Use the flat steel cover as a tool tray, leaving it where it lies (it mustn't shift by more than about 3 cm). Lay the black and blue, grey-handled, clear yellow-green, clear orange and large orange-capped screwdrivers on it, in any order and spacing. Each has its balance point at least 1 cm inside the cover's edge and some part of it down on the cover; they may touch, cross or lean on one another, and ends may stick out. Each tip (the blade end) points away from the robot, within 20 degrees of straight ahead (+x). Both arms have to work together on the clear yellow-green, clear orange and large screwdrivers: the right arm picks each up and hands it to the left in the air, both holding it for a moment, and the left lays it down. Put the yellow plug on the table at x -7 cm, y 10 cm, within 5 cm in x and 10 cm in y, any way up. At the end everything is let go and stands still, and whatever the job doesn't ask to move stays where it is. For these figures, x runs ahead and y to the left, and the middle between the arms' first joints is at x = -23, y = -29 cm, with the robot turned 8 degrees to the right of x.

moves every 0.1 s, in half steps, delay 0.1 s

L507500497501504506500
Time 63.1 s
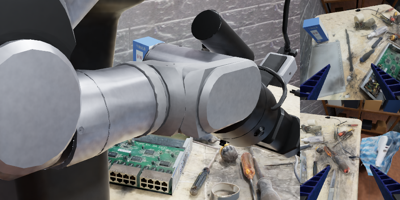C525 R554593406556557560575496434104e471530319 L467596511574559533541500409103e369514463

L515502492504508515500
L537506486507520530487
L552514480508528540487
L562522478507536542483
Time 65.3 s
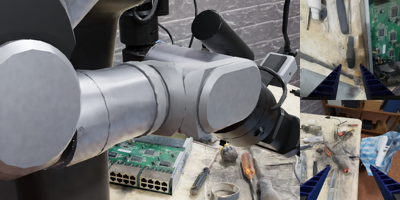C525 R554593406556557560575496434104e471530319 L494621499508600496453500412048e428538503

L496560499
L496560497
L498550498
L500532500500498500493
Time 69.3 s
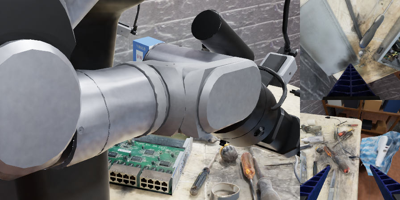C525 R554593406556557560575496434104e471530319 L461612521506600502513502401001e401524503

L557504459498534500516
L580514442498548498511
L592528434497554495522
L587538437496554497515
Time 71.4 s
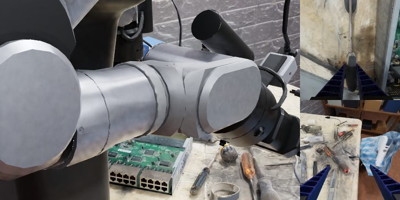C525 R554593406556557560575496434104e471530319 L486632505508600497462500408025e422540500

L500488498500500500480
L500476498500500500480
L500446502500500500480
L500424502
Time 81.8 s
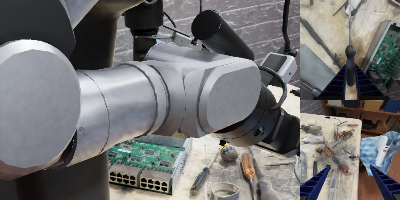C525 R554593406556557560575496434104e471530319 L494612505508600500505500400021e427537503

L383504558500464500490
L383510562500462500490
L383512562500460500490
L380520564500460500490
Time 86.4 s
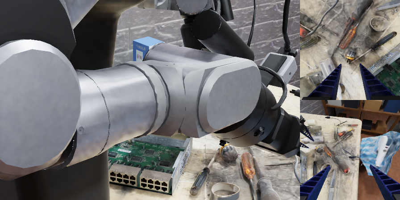C525 R554593406556557560575496434104e471530319 L539619469525592472416507447047e459541493

hold
hold
L505512497506506503500
L509524493511510506500
L514542486517514509500
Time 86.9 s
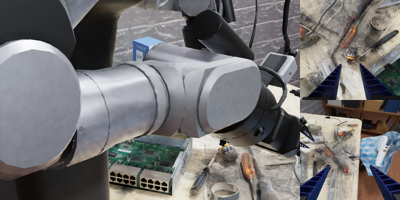C525 R554593406556557560575496434104e471530319 L540621469524593473414507449047e461541492

L514558486518516511500
L512554486511510506500e549488469
L507546495e531488485
L501528504504500503489
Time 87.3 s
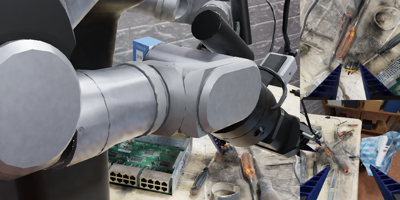C525 R554593406556557560575496434104e471530319 L543631466517596480410507457047e471540485

L500514500502500502489
L502504498500500500472
L500502500500500500476
L498492500500500500468e503484519
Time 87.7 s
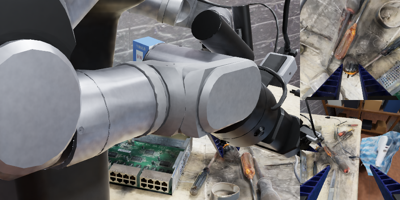C525 R554593406556557560575496434104e471530319 L543633466516597481410507457038e473538485

L498482500500500500468e504478527
L501450504502502498463
L502424500500500498463
L504428499498502498463
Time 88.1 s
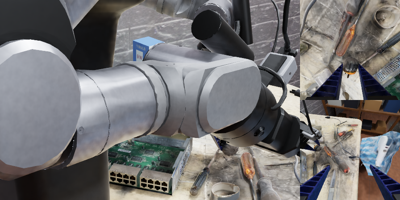C525 R554593406556557560575496434104e471530319 L542627466516597482410507456038e473535489

L505446497
L502474498
L502492498
hold
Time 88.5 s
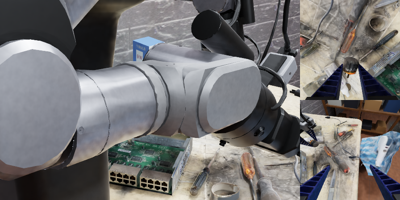C525 R554593406556557560575496434104e471530319 L543618466517597481410507457038e471532494

hold
L485490506500492502490
L470482509501484504490
L435474524501470504490
L406468529499458506490
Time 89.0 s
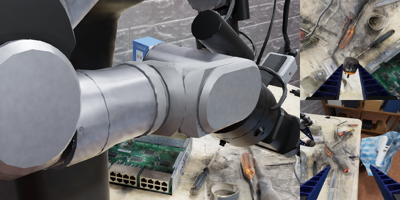C525 R554593406556557560575496434104e471530319 L538615468517597483415506448038e467531497

L382474538501452508490
L381480534501452506490
L377488537499452506490
L377490537499450504490
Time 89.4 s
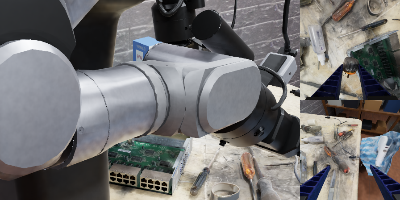C525 R554593406556557560575496434104e471530319 L515611476517598490439502421038e447530507

R499504504496498501500 L377494537499450504490e374490512
R501510508491494503500 L375496537499450504490e374482504
R502518525479486507487 L374500538500448502490
R502530535466480511487 L376500539500448502490
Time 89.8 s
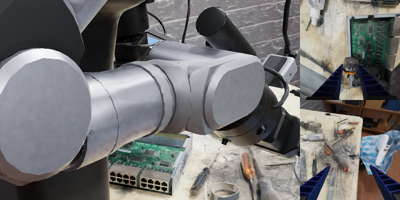C525 R553595406553562558577494436101e475533320 L490610485517598496473501404038e422526510

R507530546464474510481 L375504537500448502490
R506534548464470512488e631578552 L376506539502448500490
R506538548463468514482e639566565 L372510538500450500490
R509538546463466514488 L372512538500450500490
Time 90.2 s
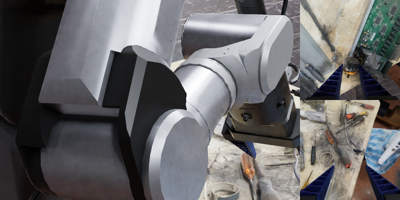C525 R553603414535581546588487455079e496548329 L464611493517598503512501401038e400512508

R507540544465466517482 L372516540500448500490
R507542542465466519488 L372520538500448498490
R506542537469466519482 L378534539500450498490e460452471
R506542535471466520488 L383546534500452498490e459484463
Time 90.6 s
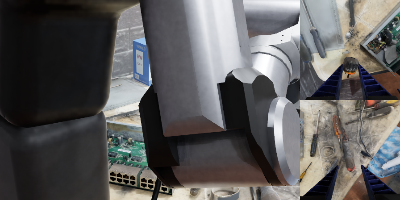C525 R554612422514594530598492481057e519555346 L440614502517598510548500412038e389495504

R505534521477476515489 L419542525500464498490
R504522515486486510495e551484537 L449534514500476500490
R499512504493494505500e531488511 L483516507500488500490
R506504501 L491506503
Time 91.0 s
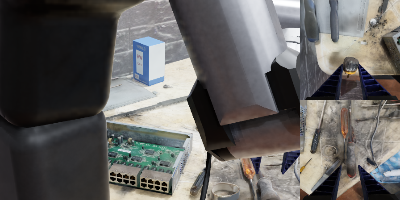C525 R554618426500598518600500497045e531553358 L426622506516598514567500425038e383495499

L500500502
hold
hold
R502512500 L498510502
R502524498 L498520502
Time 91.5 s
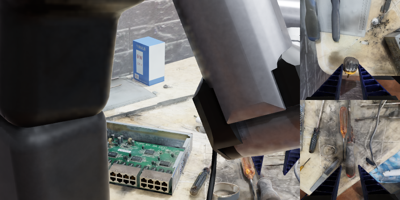C525 R555618426501598517600500497044e532553358 L426622506516598514567500426038e383496498

R500546498 L500536500
R500564498 L500546500
R498560500e499500504 L500538500
R498548500e501500506 L500526502
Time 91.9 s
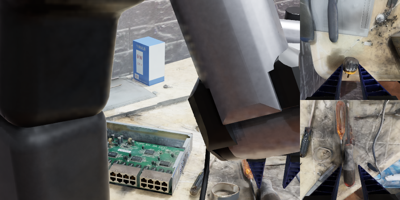C525 R555628427501598518600500497044e531553358 L425629506515598514567500426038e382503497

R500526502500500502487 L502514500
R498512500500500502487 L502508500
R500502502500500500471 L500504500500500498514
R500498502500500500478
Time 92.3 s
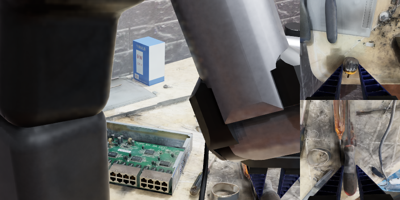C525 R555633427500598517600500497032e531554359 L426632506515598514567500426039e382506496

R500496500500500500469 L498492500500500500512
R503494496498500500469 L500482498
R503486494496500499469 L499454496
R503480494 L497430493
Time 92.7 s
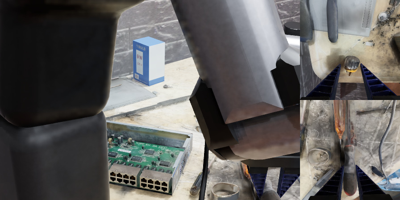C525 R555632426500599516600500497031e532553359 L425629506516598514567500426051e382503497

R504452499 L499438496
R504428499498500500490 L499460492
R506432503 L499482496
R503448505 L501494496
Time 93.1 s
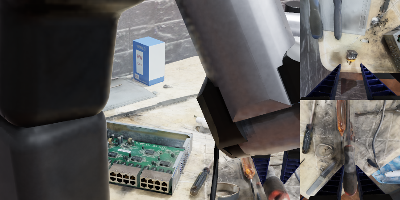C525 R555622425500599514600500497031e534552359 L424619506515598514567500426051e383492499

R502472500e521488493
R504488503e519490495
hold
hold
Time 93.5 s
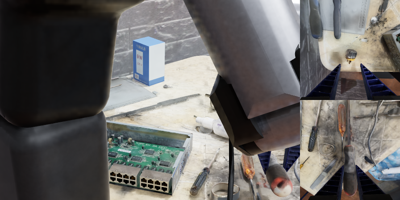C525 R556617425500599514600500497031e537551358 L424618505515598514567500426051e384491499

hold
R496490510504504503490 L515488496499500496500
R493482519507508505490 L530478493495500491500
R481470544516516513490 L568462483490500484500
R469462564521524518490e506498511 L596452473485500477500
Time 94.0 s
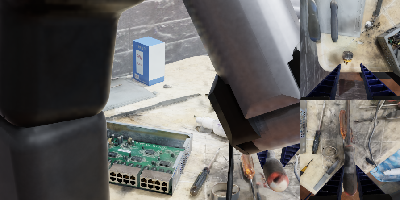C525 R554615428498598518600504493031e536551359 L429615504520597512567495426051e385488501

R461466579523526520490e503500517 L621452469484502473500
R460474583523524520490 L624460469484500473500
R456480586522524524490 L629464466482500473506
R458484584521526524490 L629466464482500473506
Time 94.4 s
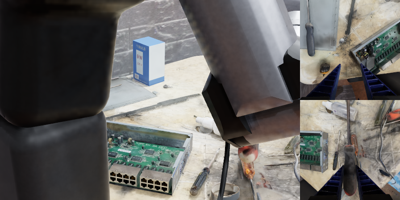C525 R546609444488593535595521477031e535552364 L452606498537593500565474428052e389487504

R458486584520524526490 L631470466482502473505
R456488584520524528490e490504523 L631472466482502473500
R456492584520524529490e496500522 L630476470482500475500
R454492584518520529490 L629478466482500475500e526592502
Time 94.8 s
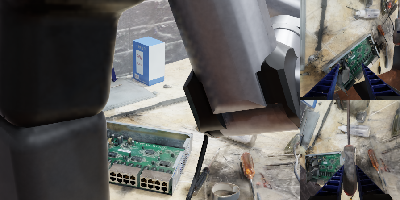C525 R537605463480583552583543465031e530554370 L479600490554583488557453433058e393498507

R452494583517520531490 L629486466482500475500e535600498
R454492586517520531490 L629490466482500475500
R461498567514516527490e501496518 L616508470485502479500
R467498551511512522490e517492509 L602526470488502484500
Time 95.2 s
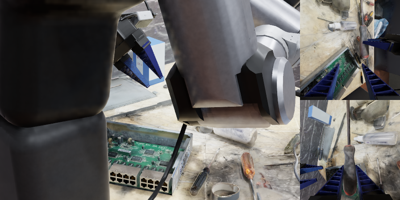C525 R527604480471570566567564461031e526555377 L505598483568570477547435440058e400517506

R486504524502506511490 L576538478493500493500
R492502509 L555540483
L532530491
Re530490489 L517518493
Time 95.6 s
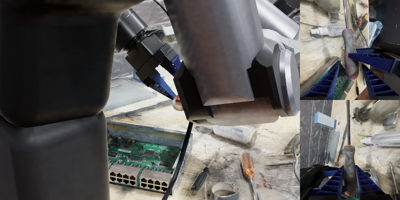C525 R524604485469566569560569461031e528554378 L520604478571565474543430442058e410530504

Re530490489 L506508499500500500460
L502504498500500500460
L500502498500500500460
L498504500500500500465
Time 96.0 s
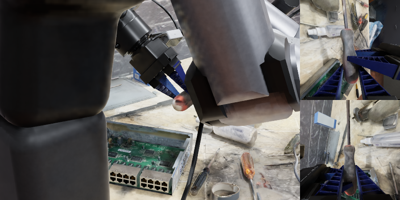C525 R524604485469566569561569461031e530553377 L521605478571565474543430443036e412532503

L498502500500500500465
L498502500500500502465
hold
hold
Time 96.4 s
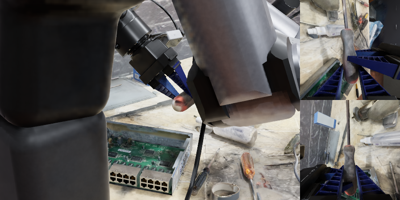C525 R524604485469566568560569460031e531553376 L521606477571565474543430443036e412532503

hold
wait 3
R500498500502500500505
Re522492491
R501494496500500500514e526488488
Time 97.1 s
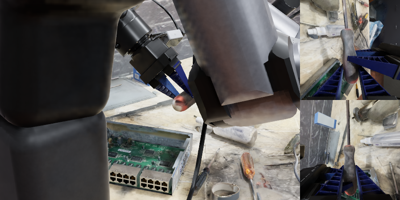C525 R524604485469566569560570461031e532553376 L521605477571565474543430443036e412532503

R501492492500498500512
R510482475498502502513 L495500507
R521474457493508503505 L488498512502500502490
R530482452486522514500 L467498529509500508490
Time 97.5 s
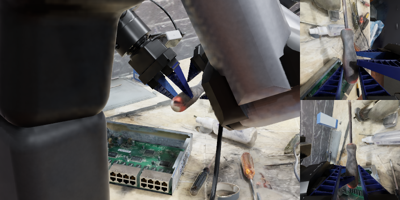C525 R525600482468565569559570460046e535552373 L520606479570566474544431442036e412531504

R530494452476534522500 L454496537512502512490
R531510456471542528500e506498477 L442498543512502514490
R530516462469546529500e503500484 L438496543512502514490
R528526462469550529500 L435498540512502514490
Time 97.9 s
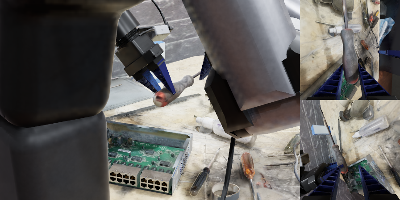C525 R530598474473572564532570436047e536552368 L509607487563575480550441437036e407524507

R526524466471550528500 L435498536514502514490
R524526463471552528500 L433502536514502514490
R528524464471554528500 L432502534512502514490
R526524464474554526500 L431504536512502516490
